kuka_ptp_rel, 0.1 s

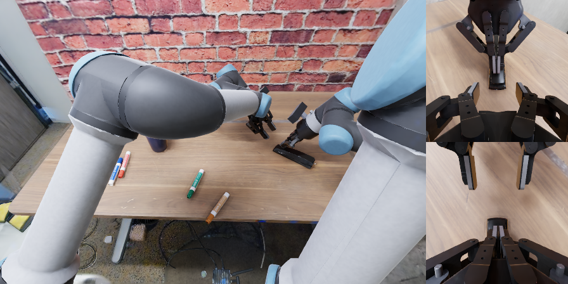R joints -204 -68 118 -146 -65 -77, 579 -249 52, 25 35 -90, 81 -59 -1, 1. L joints -211 -39 68 -113 -140 98, 622 -188 78, -45 -62 -64, -81 59 0, 52. Camera 39 24 639, 68 2 -73, 2 -100 -1

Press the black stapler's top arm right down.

R: PTP_REL {A1 0.02, A2 0.16, A3 -0.04, A4 -0.11, A5 -0.01, A6 0.03}
R: GRIP(0.0)
L: GRIP(51.8)
